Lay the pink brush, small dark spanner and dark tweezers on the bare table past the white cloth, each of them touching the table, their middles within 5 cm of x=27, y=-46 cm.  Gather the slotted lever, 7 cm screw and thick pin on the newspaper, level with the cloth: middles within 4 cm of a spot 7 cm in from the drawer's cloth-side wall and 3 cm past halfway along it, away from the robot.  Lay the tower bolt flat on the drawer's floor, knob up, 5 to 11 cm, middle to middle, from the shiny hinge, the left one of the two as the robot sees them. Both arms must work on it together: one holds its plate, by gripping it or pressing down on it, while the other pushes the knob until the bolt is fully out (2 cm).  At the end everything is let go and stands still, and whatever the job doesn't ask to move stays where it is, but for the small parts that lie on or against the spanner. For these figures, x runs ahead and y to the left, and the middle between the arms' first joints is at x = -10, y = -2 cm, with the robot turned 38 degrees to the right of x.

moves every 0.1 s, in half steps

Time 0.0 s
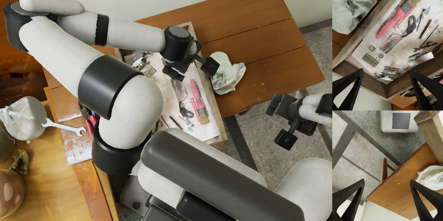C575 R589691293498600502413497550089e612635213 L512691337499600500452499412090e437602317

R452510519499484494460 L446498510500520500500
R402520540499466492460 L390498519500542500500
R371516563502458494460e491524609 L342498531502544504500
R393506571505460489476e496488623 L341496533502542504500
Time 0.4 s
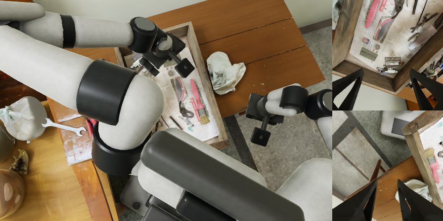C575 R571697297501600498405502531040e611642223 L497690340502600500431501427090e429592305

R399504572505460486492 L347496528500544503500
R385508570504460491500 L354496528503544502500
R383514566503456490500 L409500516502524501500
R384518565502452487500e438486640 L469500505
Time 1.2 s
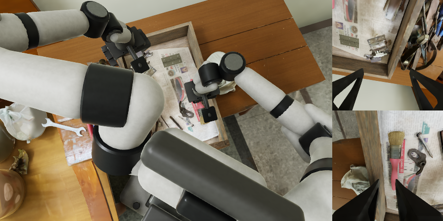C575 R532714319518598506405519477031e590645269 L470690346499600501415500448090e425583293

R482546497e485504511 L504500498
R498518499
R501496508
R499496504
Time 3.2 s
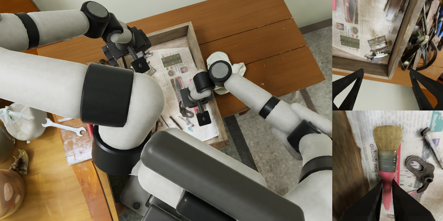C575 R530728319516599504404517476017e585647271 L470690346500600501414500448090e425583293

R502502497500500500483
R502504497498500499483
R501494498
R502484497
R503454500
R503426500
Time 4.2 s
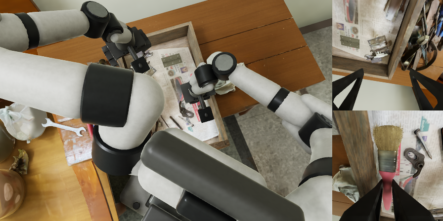C575 R530717320516599505405517475017e588639274 L470690346500600501414500448090e425583293

R501504496
R501504496
R500502497
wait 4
R501450498505524504490
R503400500510550510490
R534396517512558511490
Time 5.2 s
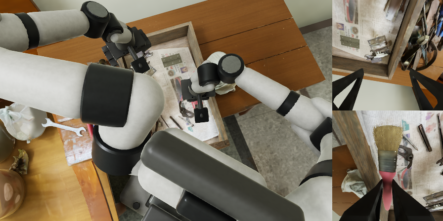C575 R528709318512599504401512492017e592636270 L470690346500600501414500448090e425583293

R569424537510562510490e554430463
R605470546507564507490e549440459
R616488559510558510490
R619502564510558510490
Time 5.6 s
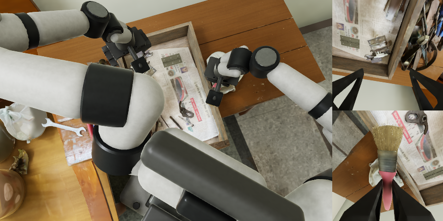C575 R548699330507599509408503539017e602626262 L470690346500600501414500448090e425583293

R623514559507558510490
R620516556506556512490
R617514560508556513490
R616514561508558513490
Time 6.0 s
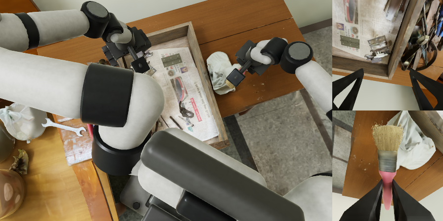C575 R572701343503599513431493572017e605628257 L470690346500600501414500448090e425583293

R613516559508558513490
R608526558509558514490
R603534559509556514490e485546514
R587556558508554516490e473556527
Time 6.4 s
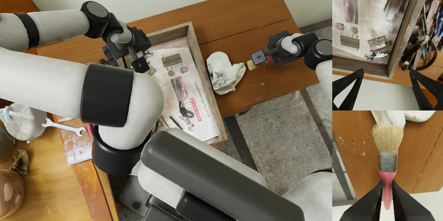C575 R596707355501598518468483593017e604634259 L470690346500600501414500448090e425583293

R576572555509552514490
R554584539506540512490
R532580531506530509490
R505566524504514505490
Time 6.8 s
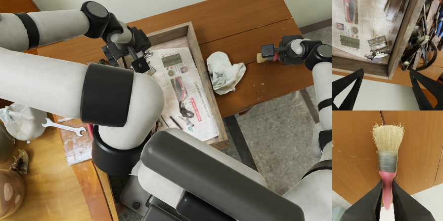C575 R610722362502598522497478598017e596641267 L470690346500600501414500448090e425583293

R489558515
R485532511
R487512508
R493500507502498504518
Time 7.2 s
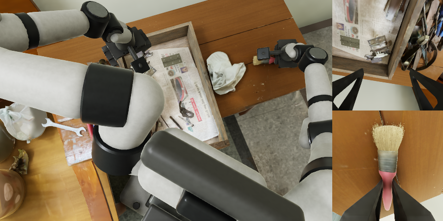C575 R609729363501598522497478598018e592643271 L470690346500600501414500448090e425583293

R495498506503498502518
R496496505502500501515
R498496503
R496496502
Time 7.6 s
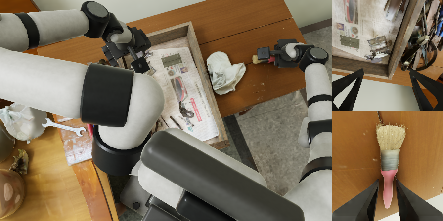C575 R609729363500597523497477597033e591643272 L470690346500600501414500448090e425583293

R498498503
R498498503
hold
hold
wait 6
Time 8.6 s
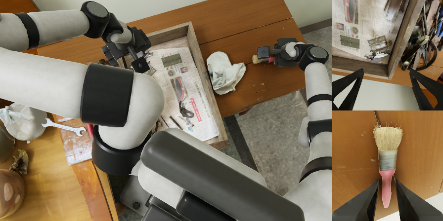C575 R608729364500597523497477597033e592642271 L470690346500600501414500448090e425583293

R494448484492480497500 L534522473500494500460
R489398467486460495500 L569542446500490500460
R467388447486452492500 L590554422497490500460
R457402432488454489500 L586554429499490502469
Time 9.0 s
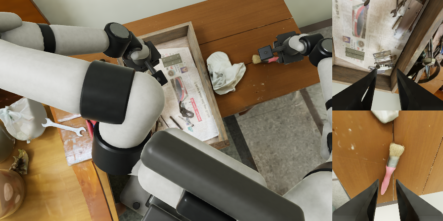C575 R601712357498599515471485594033e600636264 L484697336500600502418501442032e426589299

R422442414484454491500 L583552432499490502484
R411464409481456492500 L584554428497490500500
R410462413483456493500e522476462 L585554426497490500500
R411454419485456494500e518472471 L585554426497490500500e561586576
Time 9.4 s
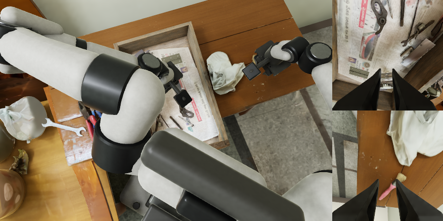C575 R584705342499600504445496583033e606631255 L498706325500600503423502436021e430602309

R449472451491476496500 L585556423497490500500e578592573
R485496477496492499500 L591552442501490498500
R510502493 L567556465502494497500
R507502493 L531566468
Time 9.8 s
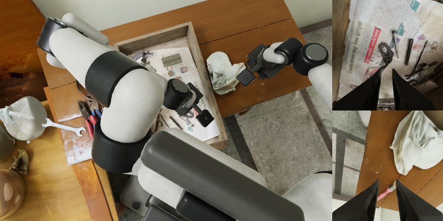C575 R576701336500600501436499576033e607628254 L516719310501600500427501432021e445622322

R506502495e502484501 L503542492
R505502494e502484501 L499514502
R504498498 L503500507
R500498500 L501498506
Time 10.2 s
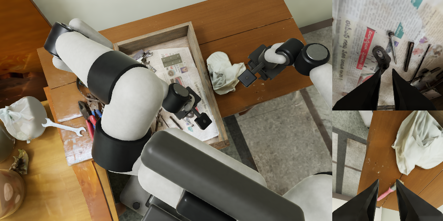C575 R577701336500600500436500577033e607627254 L514723310499600499428499431021e446626322

L500498507
L500498507
L499500504
hold
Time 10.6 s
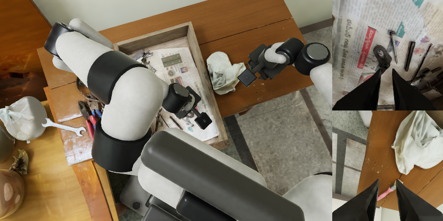C575 R577701336500600501436499577033e607626254 L514723310499600500428500431021e446626322

hold
hold
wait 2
L502514501
L503528502
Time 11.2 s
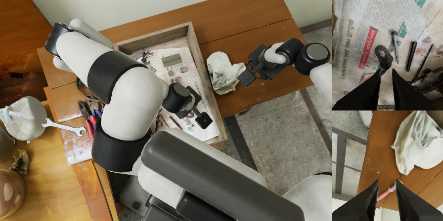C575 R577701336500600501436500577033e607626254 L515724311500600501428501431021e446626322

L504528498
L500522493
L502512494
L502508497
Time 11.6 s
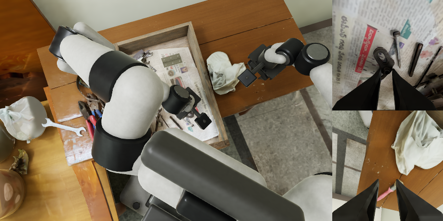C575 R577701336500600500436500577033e607626254 L515727311499600501428500430021e447629322

L504504495498500499479
L504502495498500499479
L502502497498500499490
L501502496497502500490
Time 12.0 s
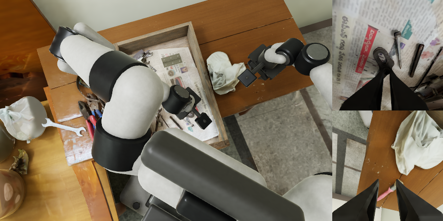C575 R577701336500600500436500577033e607626254 L515728311500600501429501430011e447629322

L501502496497502500490
L500492497
L500484497
L497466498
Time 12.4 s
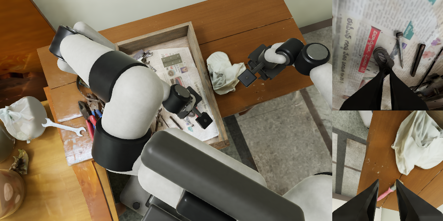C575 R577701336500600500436500577033e607626254 L516727312501600502428502431011e447629322

L497450498
L491466499
L489490502e504482505
L490500497e505490504
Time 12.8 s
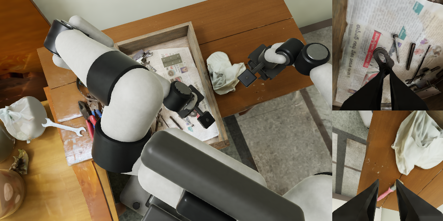C575 R577701336500600500436500577033e607626254 L516721310501600499427500431011e447624322

L493500503
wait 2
L498500503
L506500546503520500490
L515500589503542500490
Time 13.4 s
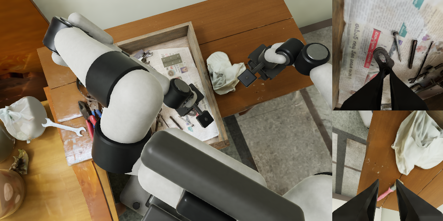C575 R577701336500600500436500577033e607626254 L517721314501600499421501439011e447621323

L514498618503550502490
L511496619503548502490
L505508595500544503490
L504518580500540503490
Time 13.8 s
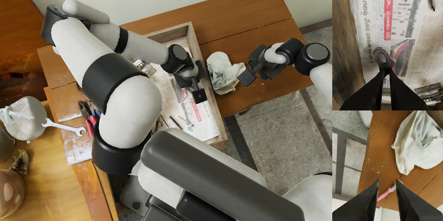C575 R577701336500600500436500577033e607626254 L520722337501600502405502468011e449615325

L505530541498524503490
L506534512498508503490
L500528493
L501518488
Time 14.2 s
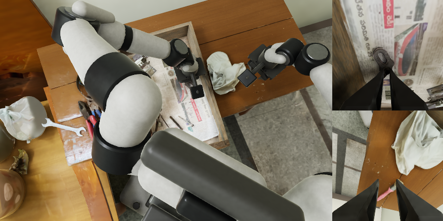C575 R577701336500600500436500577033e607626254 L520727341500600501404500474011e452618326

L502506494498502499514
L500504497498500499510
L500502497498500499508
hold
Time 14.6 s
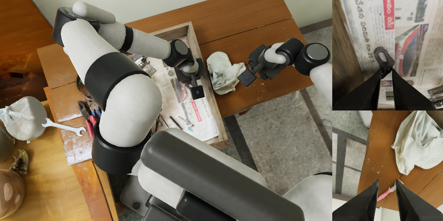C575 R577701336500600500436500577033e607626254 L520727341500600501403500474021e452619326

hold
L501502496
hold
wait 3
L500462483500480500500
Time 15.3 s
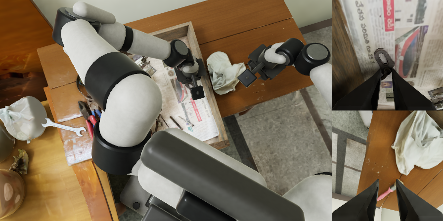C575 R577701336500600500436500577033e607626254 L521727340501600501404501472021e452618326

L500424466500460500500
L500436428499454502500
L489476403499456504500
L487502375495460504500
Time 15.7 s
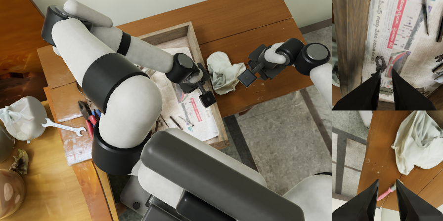C575 R577701336500600500436500577033e607626254 L521717327500600502417502444021e449617324

L497500374496460502500
L503498384497458500500
L504502375497460498500
L499530406496474499500
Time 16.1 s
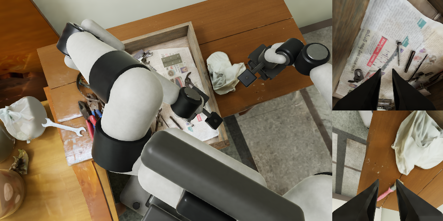C575 R577701336500600500436500577033e607626254 L521718305501600503437502422021e451630324

L498552437494488501500
L496536478
L497510493e507506500
L503498502
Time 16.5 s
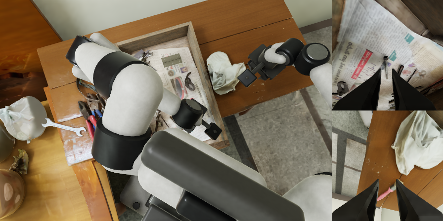C575 R577701336500600500436500577033e607626254 L520723299500600500440500420021e453638322

L502496501
hold
hold
hold
hold
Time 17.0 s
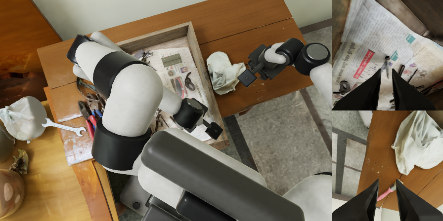C575 R577701336500600500436500577033e607626254 L520723300500600501440501420021e453638322

hold
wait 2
L497518500499498502500
L496536502499494502500
L497536498
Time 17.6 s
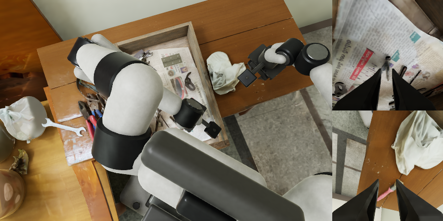C575 R577701336500600500436500577033e607626254 L519727300498600501442500418021e453640321

L502522494
L507510497
L506506502
L504504501500502497480
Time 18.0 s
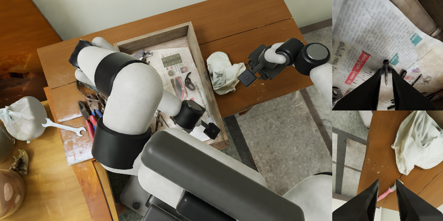C575 R577701336500600500436500577033e607626254 L519729300498600500442499418021e453642321

L504502501500502497480
L502502501501500498493
hold
hold
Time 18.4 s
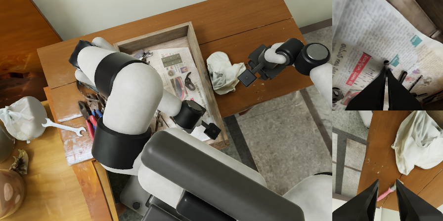C575 R577701336500600500436500577033e607626254 L520729300499600500442500419004e454641321

hold
L500492500
L500484500
L500466500e505472514
L500450503e506462516
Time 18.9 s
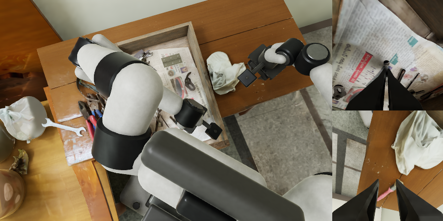C575 R577701336500600500436500577033e607626254 L520725299500600500442500419004e454640322

L501466506
L499488504
L493500500
L493502500
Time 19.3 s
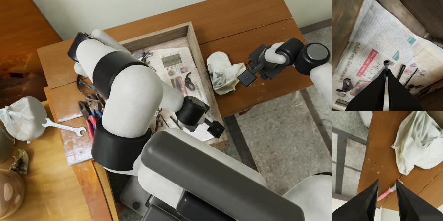C575 R577701336500600500436500577033e607626254 L522721300502600501441502419004e454637323

L492502497
L495500496
hold
hold
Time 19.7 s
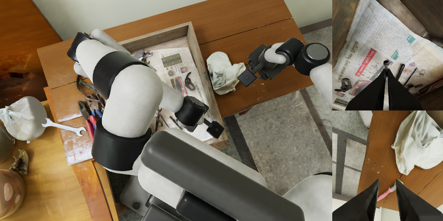C575 R577701336500600500436500577033e607626254 L521721300501600501442501419004e454634323

hold
L494500550500528500497
L488500599500554500497
L483494653507562500497
L491488653508562499497
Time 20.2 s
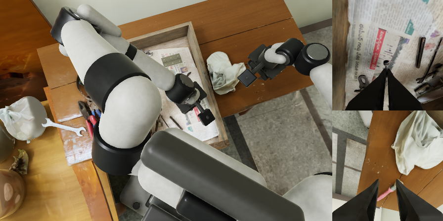C575 R577701336500600500436500577033e607626254 L519722318501600499417501445004e452617325

L486498625504564501497
L485508613502562501497
L492522576502536501497
L499532539502510501497
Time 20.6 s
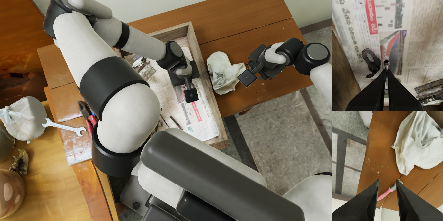C575 R577701336500600500436500577033e607626254 L514725338499600502404500472004e452611325

L510528500
L512518487
L511504495501504498514
L510498500502504497510
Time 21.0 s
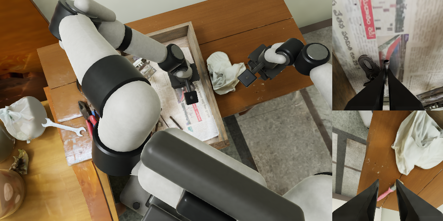C575 R577701336500600500436500577033e607626254 L515728336499600500404499473010e454614326

L510498500502504497507
L509498501
L507500500
L507500500
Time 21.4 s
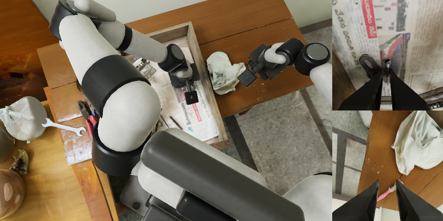C575 R577701336500600500436500577033e607626254 L515728337499600501404499474013e454614326

L506498499
hold
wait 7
L495460476500482500507
L491420451498464499507
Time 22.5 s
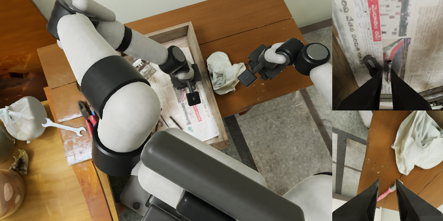C575 R577701336500600500436500577033e607626254 L517723333502600501405502468018e452612325

L484436409497460500500
L467478392499460504500
L463504363495462504500
L472500361496464499500
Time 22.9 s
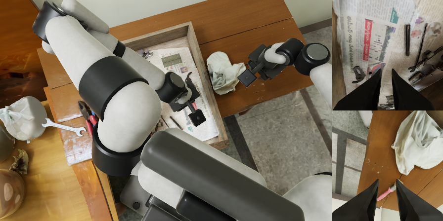C575 R577701336500600500436500577033e607626254 L512717312501600502418502443020e448612323

L481526403497474500500
L485554432496484502500
L491542469499492502500
L498514486
